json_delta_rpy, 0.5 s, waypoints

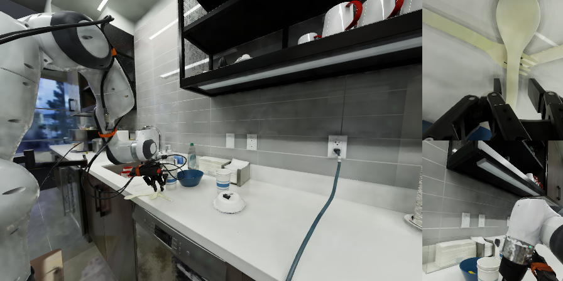R 465 277 16, 23 7 -97, -58 81 -8, 36. Camera 111 -438 359, 74 67 -9, 67 -74 0

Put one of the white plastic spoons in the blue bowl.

{"arm": {"position": {"x": -1.1, "y": -2.5, "z": 0.3}, "rotation": {"roll": -0.3, "pitch": 0.2, "yaw": -0.1}, "grip": 0.00}}
